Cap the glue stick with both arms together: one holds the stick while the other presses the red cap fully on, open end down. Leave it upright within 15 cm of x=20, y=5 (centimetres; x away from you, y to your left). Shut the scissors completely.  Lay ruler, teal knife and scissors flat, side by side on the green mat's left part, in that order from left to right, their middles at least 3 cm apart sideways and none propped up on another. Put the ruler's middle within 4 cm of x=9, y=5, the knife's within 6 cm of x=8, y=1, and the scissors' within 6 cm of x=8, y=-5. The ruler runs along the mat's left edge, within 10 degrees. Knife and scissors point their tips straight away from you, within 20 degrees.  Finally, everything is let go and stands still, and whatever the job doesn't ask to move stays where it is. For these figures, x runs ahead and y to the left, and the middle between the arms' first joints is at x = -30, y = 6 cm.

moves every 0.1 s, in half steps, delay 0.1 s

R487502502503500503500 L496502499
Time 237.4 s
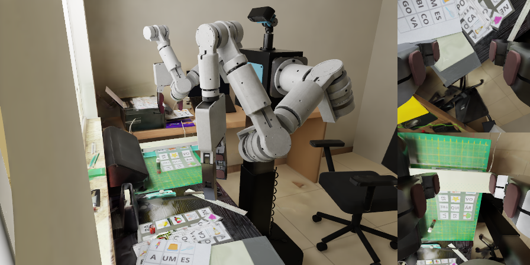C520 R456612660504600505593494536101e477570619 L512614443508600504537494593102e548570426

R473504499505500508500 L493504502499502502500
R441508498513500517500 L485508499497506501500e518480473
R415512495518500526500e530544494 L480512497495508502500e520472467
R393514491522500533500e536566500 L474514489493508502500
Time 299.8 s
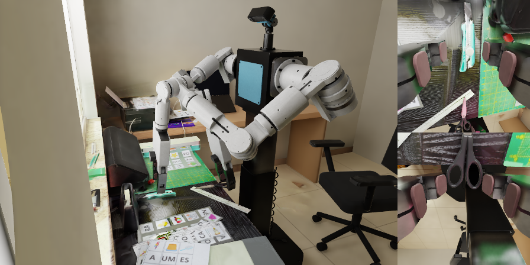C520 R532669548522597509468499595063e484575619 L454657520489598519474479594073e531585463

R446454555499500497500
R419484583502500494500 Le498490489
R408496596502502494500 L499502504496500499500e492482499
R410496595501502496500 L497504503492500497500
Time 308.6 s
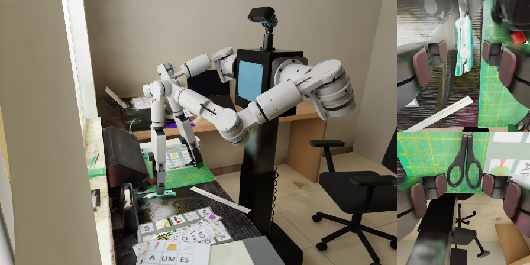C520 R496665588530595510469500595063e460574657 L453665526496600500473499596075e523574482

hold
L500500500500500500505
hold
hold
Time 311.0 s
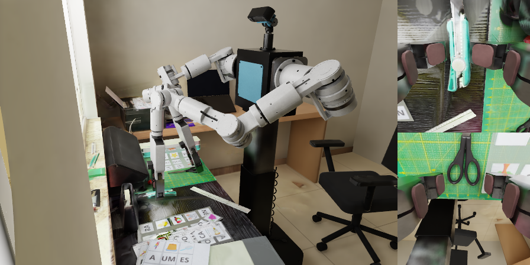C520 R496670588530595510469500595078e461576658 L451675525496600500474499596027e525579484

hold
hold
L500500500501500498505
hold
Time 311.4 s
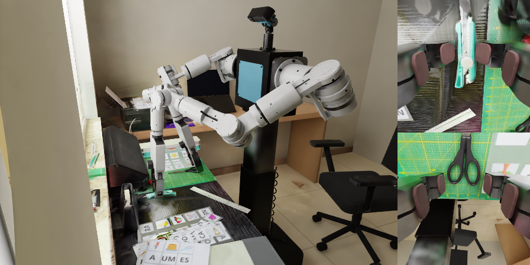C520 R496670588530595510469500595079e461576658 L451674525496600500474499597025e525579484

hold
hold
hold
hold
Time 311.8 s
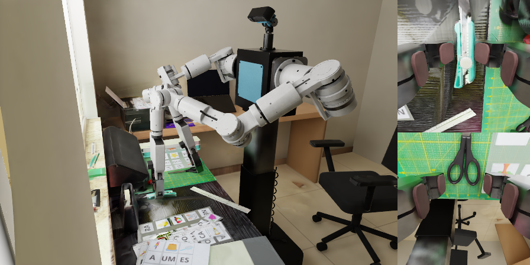C520 R496670588530595510469500595079e460576658 L451674525496600500474499596025e525579484

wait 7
R500486500 L500486500
R500470500 L500472500
R485442505499498504500 L520466509
R475418510496494505500 L541464517
R430442528488484515487 L570470536
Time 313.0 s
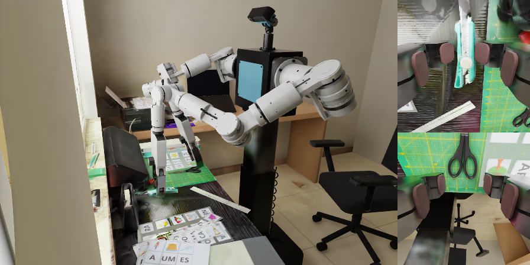C520 R494659589529595510467500594079e458571661 L456668527496600500473499596025e525580483

R391476543482474526487 L590478552
R376488555483472530489 L580486578502498501500
R378490556483472530490 L563492595504496501500
R390492552486474527488 L553494606504496501500
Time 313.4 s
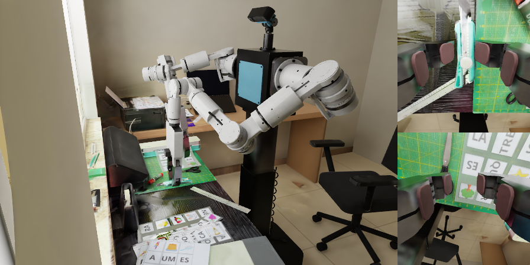C520 R470655599509600501447504585055e454563676 L472665541496600501471498596025e528587487

R399492549489478526489 L548494609504494501500
R430494534494484517500e499470568 L542500600504494501500
R458496523497492509500e500474542 L538506588
R480496510498496506500 L520518545
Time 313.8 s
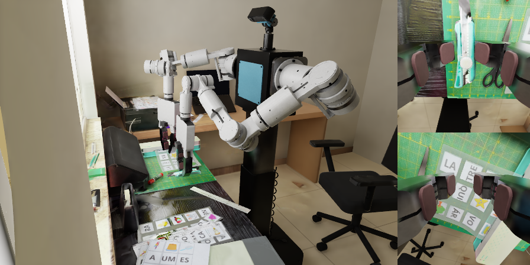C520 R455654606496600495436501577045e454559691 L481665563495600504467495594025e529588496

R492498504 L503528510
L502520501
L501506503
hold
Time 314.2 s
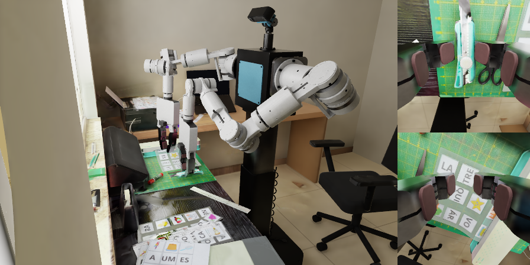C520 R454654607495600495436501577044e454558692 L482668565495600504468495594025e530589497

hold
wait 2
L498508499500500500500
L496518499
L496522499
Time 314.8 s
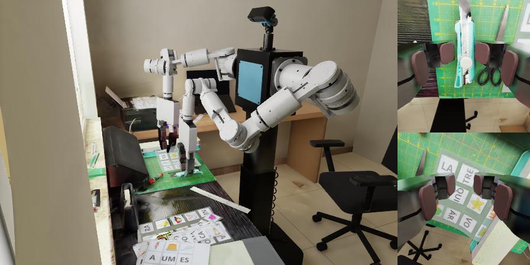C520 R454654607495600495436501577044e454558692 L482669565495600504468495595025e530590497

L498520499
L500512500
hold
hold
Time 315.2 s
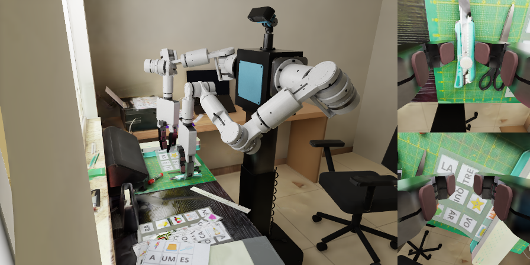C520 R454654607495600495436501577044e454558692 L481672564495600504468495594025e531591497

hold
L500500500500498500523
L500500500500498500523
L500500500500500500506
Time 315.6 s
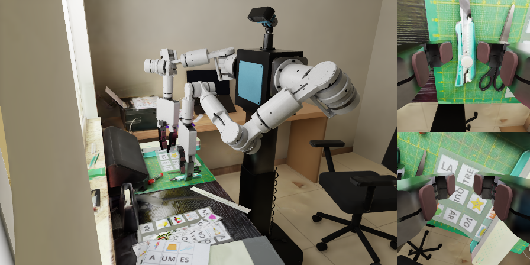C520 R454654607495600495436501577044e454558692 L481672564495600504467495594047e531591497

hold
L498484499
L500470500
L514450484504512495505
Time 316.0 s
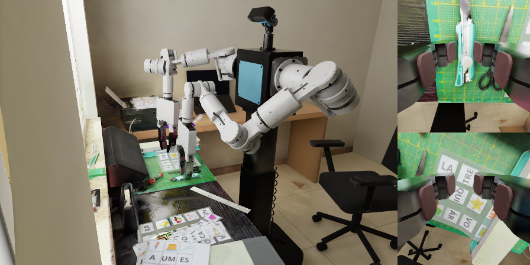C520 R454654607495600495436501577044e454557692 L481670564495600503467495594044e530590495

L529438468508524490500
R500502489e498488495 L552458438517544483500
R497502478498496499500e497488486 L577480417525562477500
R491502454497490501500 L583486405531564479500
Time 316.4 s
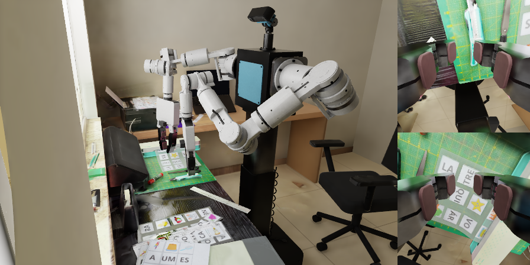C520 R454654604495600495435501576044e453557689 L493661553511598515499485599042e530589482

R490504435497488503500 L582488408533562480505
R488506409497484503500 L585488405537560481500
R487508395497480503500 L585488405542558483500
R488508392497480503500 L572494418540550489500
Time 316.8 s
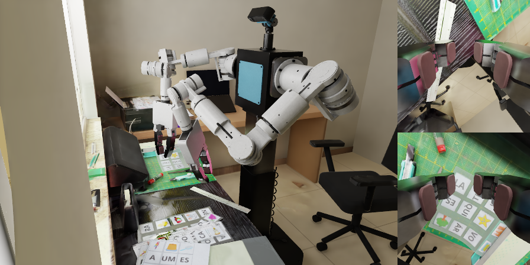C520 R451655587494599491426501567044e453557677 L512658534535588531542456579041e536592462

R486506391497480503500 L564500429537542492505
R488516409497484503500 L538516460521522495500
R491528431497490503500 L510530484
R495528462 L503520499
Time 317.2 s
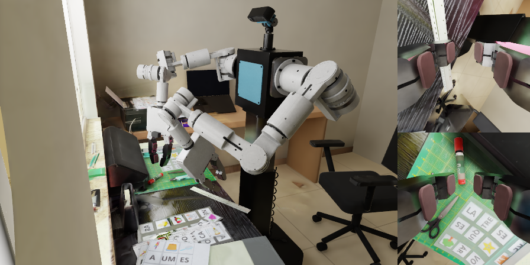C520 R447658567492599488419500558044e455558663 L521660524545581537553442562042e541595453

R499526485 L502506501
R499514496 L500500500500500500505
R501504498
hold
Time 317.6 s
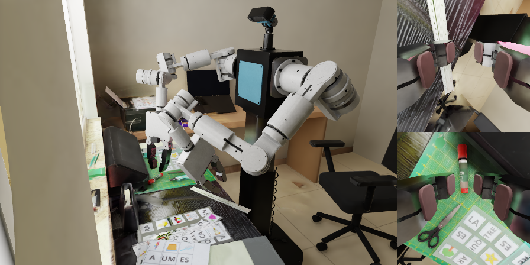C520 R447662565492599488418500558044e456560660 L521661524546581537553442562044e542596453

hold
L500500500500500500506
hold
hold
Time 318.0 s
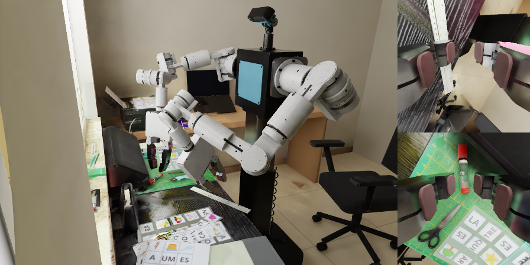C520 R447662565492599488418500558044e456560660 L521661524546581537553442562046e542596453

hold
L500500500500500500505
L500500500500500500505
hold
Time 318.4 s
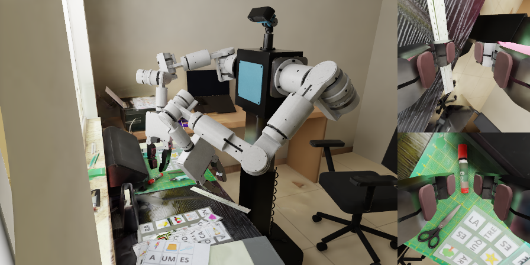C520 R447662565492599488418500558044e456560660 L521661524546581537553442562047e542596453

hold
hold
L500500500500500500505
hold
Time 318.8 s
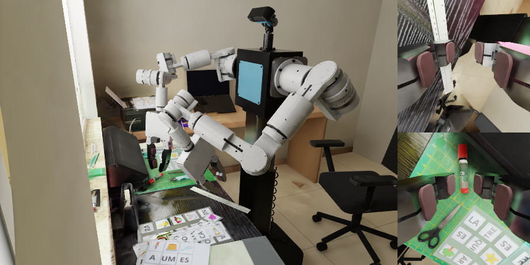C520 R447662565492599488418500558044e456560660 L521661524546581537553442562048e542596453

hold
hold
L500500500500500500506
hold
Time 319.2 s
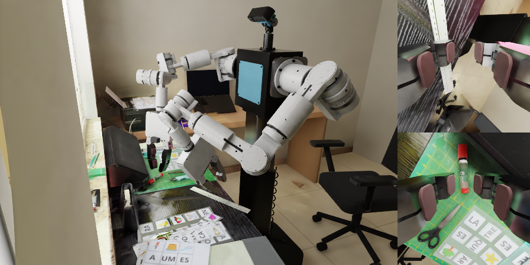C520 R447662565492599488418500558044e456560660 L521661524546581537553442562048e542596453

hold
hold
L500500500500500500506
hold
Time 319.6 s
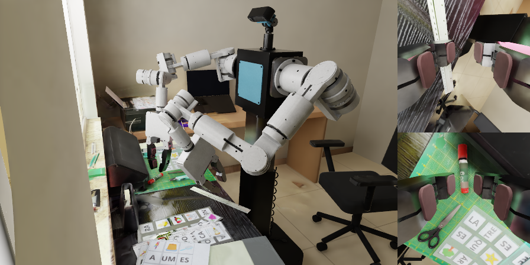C520 R447662565492599488418500558044e456560660 L521661524546581537553442562048e542596453

hold
hold
hold
L500500500500500500505
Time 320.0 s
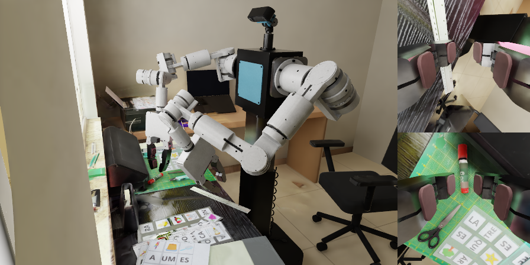C520 R447662565492599488418500558044e456560660 L521661524546581537553442562048e542596453

hold
hold
hold
L500500500500500500507
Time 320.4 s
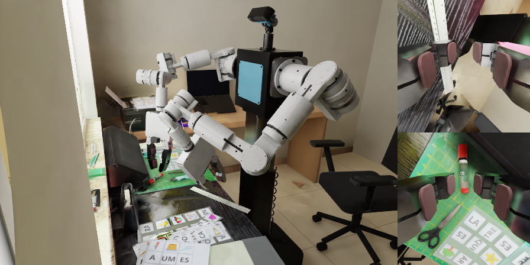C520 R447662565492599488418500558044e456560660 L521661524546581537553442562047e542596453

hold
hold
hold
L500500500500500500506
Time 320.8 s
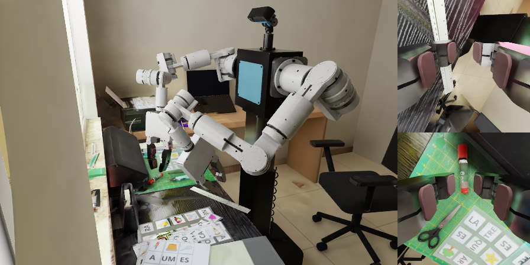C520 R447662565492599488418500558044e456560660 L521661524546581537553442562047e542596453

hold
hold
hold
hold
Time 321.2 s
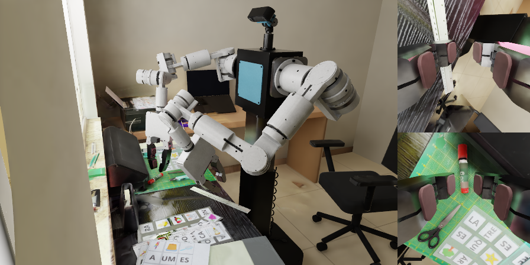C520 R447662565492599488418500558044e456560660 L521661524546581537553442562043e542596453

L500500500500500500505
hold
hold
hold
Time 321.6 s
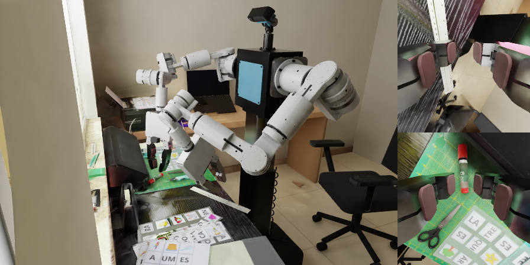C520 R447662565492599488418500558044e456560660 L521661524546581537553442562041e542596453

L500500500500500500505
hold
hold
hold
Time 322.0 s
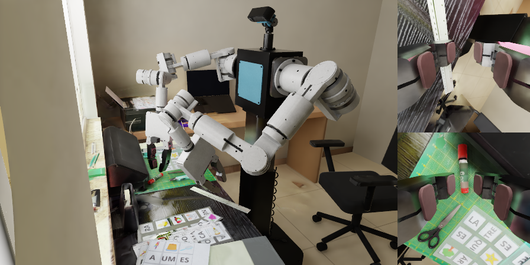C520 R447662565492599488418500558044e456560660 L521661524546581537553442562042e542596453

L500500500500500500505
L500500500500500500505
hold
hold
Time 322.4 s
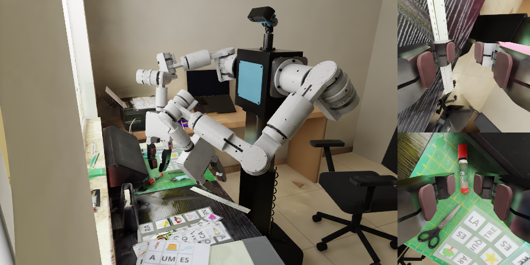C520 R447662565492599488418500558044e456560660 L521661524546581537553442562043e542596453

hold
L500500500500500500506
hold
hold
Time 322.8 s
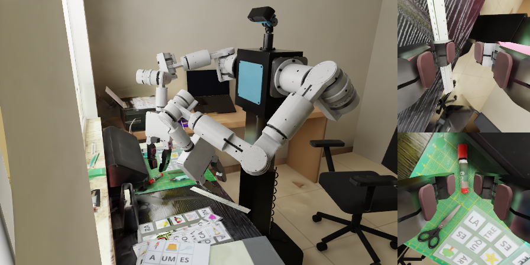C520 R447662565492599488418500558044e456560660 L521661524546581537553442562044e542596453

hold
L500500500500500500507
hold
hold
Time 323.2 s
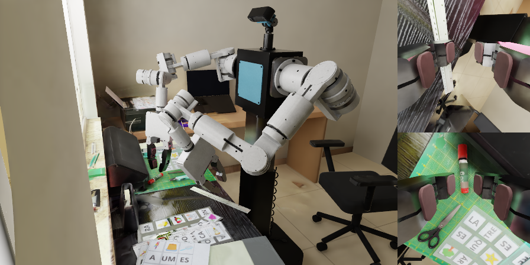C520 R447662565492599488418500558044e456560660 L521661524546581537553442562046e542596453

hold
L500500500500500500505
hold
hold
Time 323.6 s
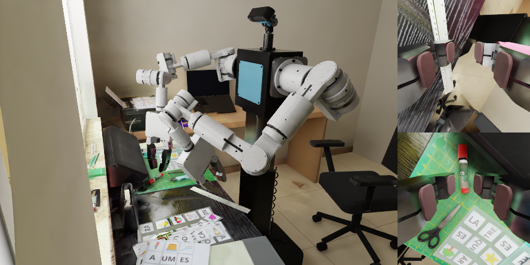C520 R447662565492599488418500558044e456560660 L521661524546581537553442562048e542596453

hold
hold
L500500500500500500506
hold
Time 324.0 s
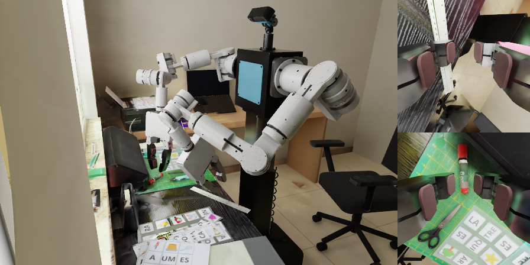C520 R447662565492599488418500558044e456560660 L521661524546581537553442562048e542596453

hold
hold
L500500500500500500505
hold
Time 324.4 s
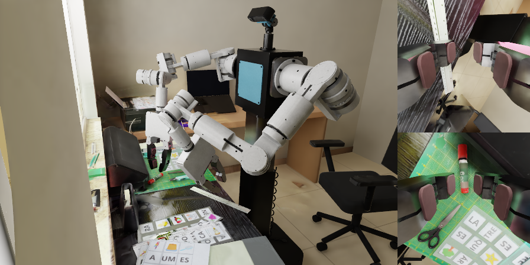C520 R447662565492599488418500558044e456560660 L521661524546581537553442562048e542596453

hold
hold
hold
L500500500500500500505
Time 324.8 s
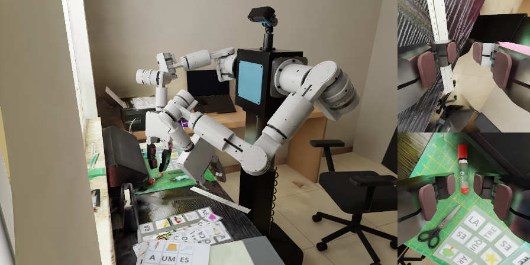C520 R447662565492599488418500558044e456560660 L521661524546581537553442562047e542596453

hold
hold
hold
L500500500500500500506
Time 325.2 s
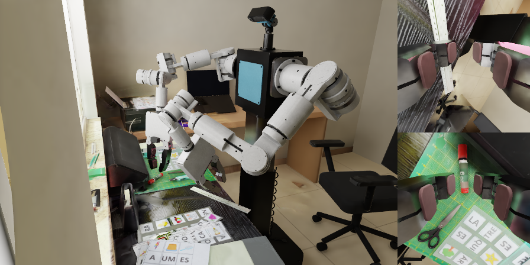C520 R447662565492599488418500558044e456560660 L521661524546581537553442562047e542596453

hold
hold
hold
hold
